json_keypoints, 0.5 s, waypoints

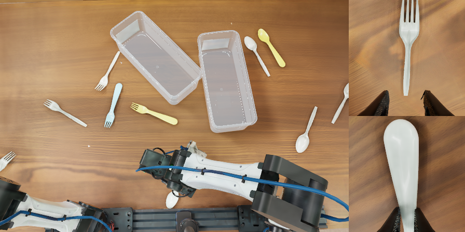R 106 11 14, -1 -2 -100, -54 -84 2, 12. L 130 571 94, -1 -1 -100, -49 -87 1, 32. Camera 21 29 903, 31 0 -95, -2 -100 0
{"right": {"points": [107.2, 13.3, 134.2, 114.3, 24.9, 13.9, 97.1, -2.2, 14.6]}, "left": {"points": [130.9, 572.6, 214.1, 117.3, 548.8, 94.5, 142.8, 593.9, 93.8]}}

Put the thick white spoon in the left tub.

{"right": {"points": [233.1, 13.0, 294.0, 246.9, 33.0, 176.1, 244.3, 13.2, 174.1]}, "left": {"points": [130.7, 572.4, 214.0, 117.4, 548.9, 94.3, 142.6, 593.8, 93.8]}}
